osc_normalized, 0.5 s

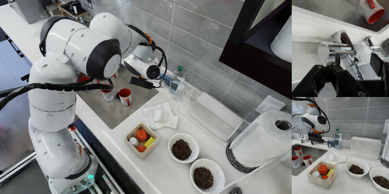R 593 262 296, 33 71 -62, -65 65 40, 56. Camera 76 -370 1047, 41 45 -79, 74 -68 0

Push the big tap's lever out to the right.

[0.079, 0.153, -0.143, 0.000, 0.000, 0.000, -0.26]
